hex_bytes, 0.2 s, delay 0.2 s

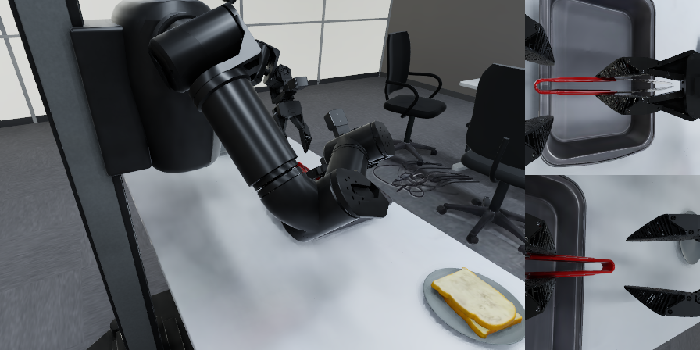R 157 502 885, -34 67 66, 89 -1 46, 23. L 113 458 960, 24 82 -51, -90 -1 -44, 54. Camera 624, 0 49 87, 100 0 0

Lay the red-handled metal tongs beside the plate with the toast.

73680C72174D7F68A1FFF7A68056FE8027F7801018
